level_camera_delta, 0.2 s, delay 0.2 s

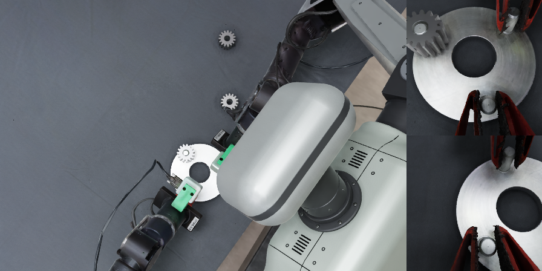R 45 1175 134, -41 74 -53, -80 -1 60, 15. L -29 1177 77, 39 75 54, 80 1 -60, 14. Camera 1205, 0 98 18, 100 0 0

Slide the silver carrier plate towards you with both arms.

R527501481499499499485 L527501479500501499486
